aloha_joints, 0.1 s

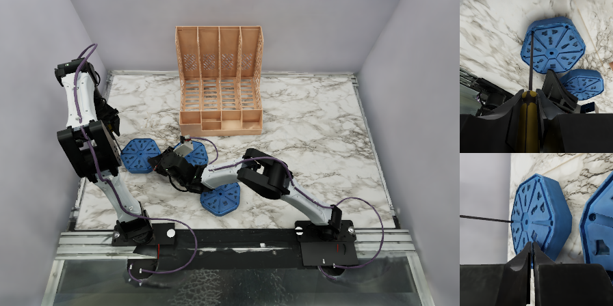R joints 71 142 93 28 29 74, 263 297 44, 72 61 -33, 5 -52 -85, 0. L joints 19 107 103 -87 -3 -30, 298 406 172, -4 5 -100, 76 -65 -6, 17. Camera -217 57 967, 48 -4 -88, -3 -100 3
[0.337, 1.869, 1.806, -1.518, -0.044, -0.522, 0.20, 1.238, 2.482, 1.626, 0.496, 0.499, 1.295, 0.00]

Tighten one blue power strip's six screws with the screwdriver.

[0.334, 1.908, 1.833, -1.523, -0.045, -0.484, 0.01, 1.238, 2.483, 1.630, 0.465, 0.498, 1.290, 0.00]
